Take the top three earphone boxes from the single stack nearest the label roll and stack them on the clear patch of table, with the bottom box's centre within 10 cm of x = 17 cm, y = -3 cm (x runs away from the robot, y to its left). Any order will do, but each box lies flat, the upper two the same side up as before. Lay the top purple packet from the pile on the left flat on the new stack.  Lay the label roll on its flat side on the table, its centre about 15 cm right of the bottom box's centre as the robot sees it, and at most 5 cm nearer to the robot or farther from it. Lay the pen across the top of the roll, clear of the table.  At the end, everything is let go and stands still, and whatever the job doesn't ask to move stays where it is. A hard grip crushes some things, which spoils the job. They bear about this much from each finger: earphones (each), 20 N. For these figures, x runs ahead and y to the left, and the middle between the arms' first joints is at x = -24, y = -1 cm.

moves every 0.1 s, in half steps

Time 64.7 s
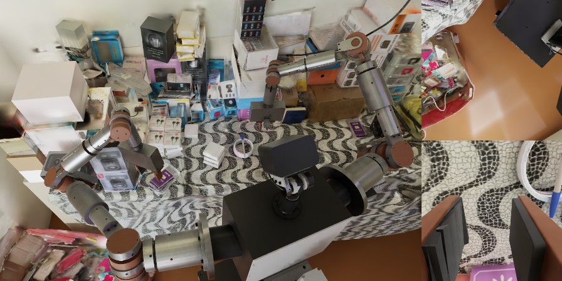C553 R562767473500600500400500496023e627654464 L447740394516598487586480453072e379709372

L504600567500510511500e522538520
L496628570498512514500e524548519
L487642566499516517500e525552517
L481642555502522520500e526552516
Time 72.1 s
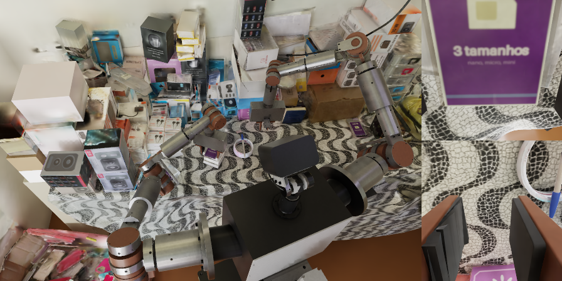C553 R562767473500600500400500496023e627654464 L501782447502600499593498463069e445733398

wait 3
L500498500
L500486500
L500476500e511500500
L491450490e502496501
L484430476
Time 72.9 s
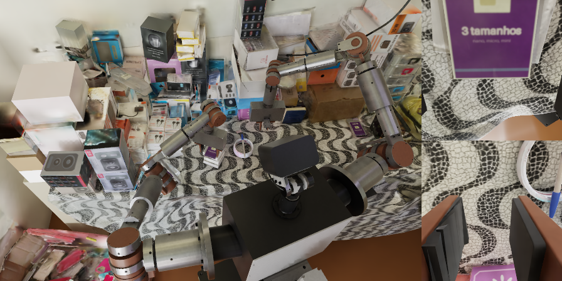C553 R562767473500600500400500496023e627654464 L500774445502600499593498463069e446732398

L469422461
L457422444
L474458469
L494490498
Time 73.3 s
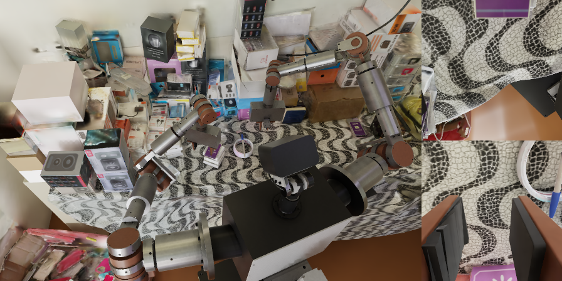C553 R562767473500600500400500496023e627654464 L494761437503600499593497463069e441730399

hold
hold
hold
hold
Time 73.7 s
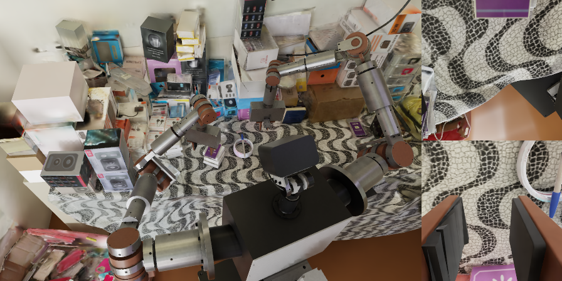C553 R562767473500600500400500496023e627654464 L494761437503600499593497463069e441730399

hold
hold
hold
hold
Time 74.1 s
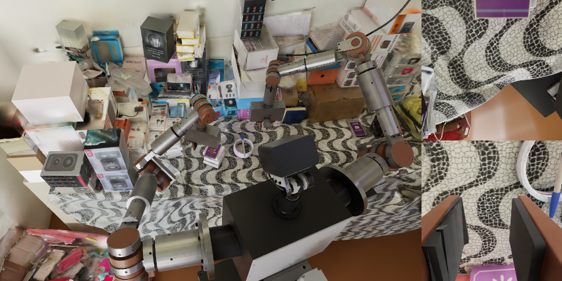C553 R562767473500600500400500496023e627654464 L494761437502600499593497463069e441730399

hold
hold
hold
hold
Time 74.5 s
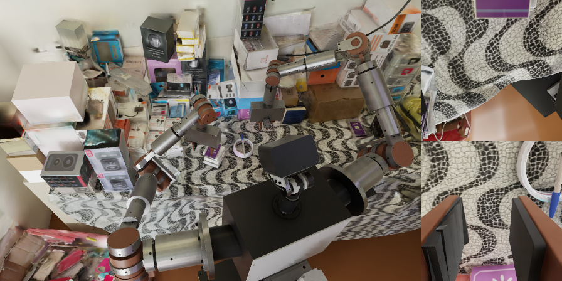C553 R562767473500600500400500496023e627654464 L494761437502600499593497463069e441730399

done
